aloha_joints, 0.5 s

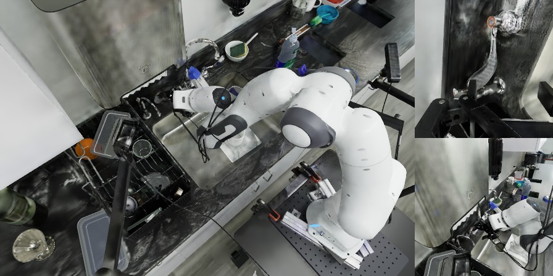R joints 11 36 1 -116 -7 199 -85, 739 181 256, 71 19 -68, -66 -17 -74, 71. Camera 139 476 1204, 35 -29 -89, -64 -77 0
[0.193, 0.628, 0.024, -2.030, -0.122, 3.469, -1.492, 0.84]

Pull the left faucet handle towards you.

[0.223, 0.795, 0.022, -1.771, -0.113, 3.370, -1.491, 0.78]
